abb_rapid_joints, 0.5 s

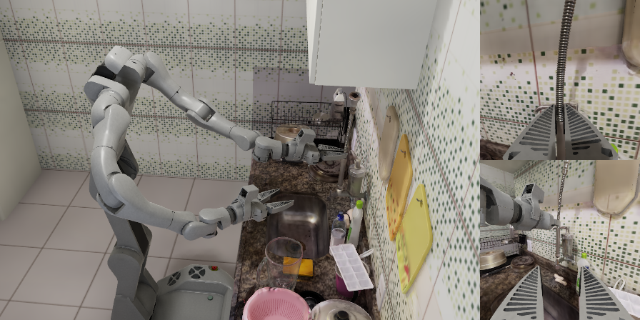R joints -28 -75 -83 -98 68 29 12, 624 -163 320, 74 66 -14, 67 -74 0, 70. L joints 23 -5 46 -52 -36 8 54, 850 59 387, 95 26 -18, 26 -96 -4, 14. Camera 614 -1548 1431, -9 82 -56, 99 11 0
T_ROB_R: MoveAbsJ [-28.2,-75.3,-82.6,-97.7,68.1,28.8,12.3], vmax, fine, tool0;
T_ROB_R: g_MoveTo 70.3;
T_ROB_L: MoveAbsJ [23.0,-5.1,45.9,-51.9,-35.7,8.3,53.9], vmax, fine, tool0;
T_ROB_L: g_MoveTo 13.5;

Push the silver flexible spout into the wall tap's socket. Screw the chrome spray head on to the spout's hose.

T_ROB_R: g_MoveTo 72.1;
T_ROB_L: MoveAbsJ [23.9,-6.8,43.8,-49.1,-32.6,6.4,52.2], vmax, fine, tool0;
T_ROB_L: g_MoveTo 0.0;
